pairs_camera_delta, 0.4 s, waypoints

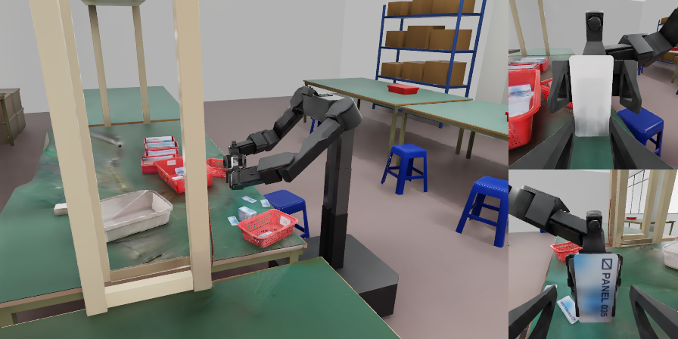R -99 -25 1992, 9 27 -96, -100 4 -8, 75. L -99 1 1985, -10 -40 91, 99 -4 9, 34. Camera 807, 0 -94 -34

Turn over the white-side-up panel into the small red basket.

R: position x=-1 y=-1 z=-1 rotation rx=+0.0 ry=-0.2 rz=+0.4 grip=-40 | L: position x=+0 y=+0 z=+0 rotation rx=+0.2 ry=+0.1 rz=-0.1 grip=-8
